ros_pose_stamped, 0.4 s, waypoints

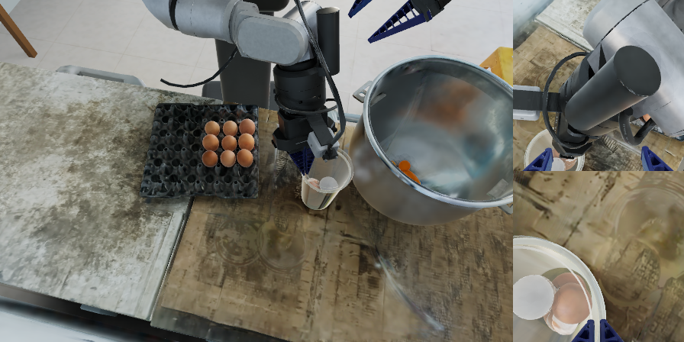R 496 122 151, 46 18 -87, 34 -94 -1, 6. L 391 181 432, 28 -71 -64, -93 -38 0, 58. Camera 820 17 783, -46 0 -89, 0 100 0
right_pose: {position: {x: 0.4964, y: 0.1224, z: 0.1507}, orientation: {x: -0.953, y: -0.163, z: -0.251, w: 0.049}}
right_gripper: {position: 0.0059}
left_pose: {position: {x: 0.3908, y: 0.1808, z: 0.4320}, orientation: {x: 0.752, y: -0.506, z: 0.349, w: 0.237}}
left_gripper: {position: 0.0577}

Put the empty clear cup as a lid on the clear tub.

right_pose: {position: {x: 0.4985, y: 0.1206, z: 0.1533}, orientation: {x: -0.952, y: -0.166, z: -0.254, w: 0.046}}
right_gripper: {position: 0.0162}
left_pose: {position: {x: 0.3908, y: 0.1806, z: 0.4319}, orientation: {x: 0.753, y: -0.505, z: 0.349, w: 0.237}}
left_gripper: {position: 0.0584}
